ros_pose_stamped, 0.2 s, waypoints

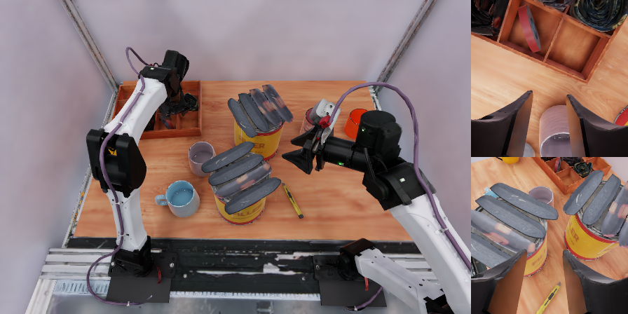R 229 -109 309, 47 84 -27, 88 -48 5, 41. L 464 238 149, 44 23 -87, 46 -89 0, 40. Camera -118 12 854, 51 2 -86, 2 -100 -2
right_pose: {position: {x: 0.2286, y: -0.1089, z: 0.3086}, orientation: {x: -0.680, y: -0.418, z: -0.528, w: 0.291}}
right_gripper: {position: 0.0408}
left_pose: {position: {x: 0.4642, y: 0.2377, z: 0.1487}, orientation: {x: -0.938, y: -0.230, z: -0.251, w: 0.059}}
left_gripper: {position: 0.0402}

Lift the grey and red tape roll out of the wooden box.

right_pose: {position: {x: 0.2291, y: -0.1085, z: 0.3080}, orientation: {x: -0.679, y: -0.419, z: -0.527, w: 0.292}}
right_gripper: {position: 0.0410}
left_pose: {position: {x: 0.4837, y: 0.2700, z: 0.1227}, orientation: {x: -0.914, y: -0.309, z: -0.247, w: 0.086}}
left_gripper: {position: 0.0389}
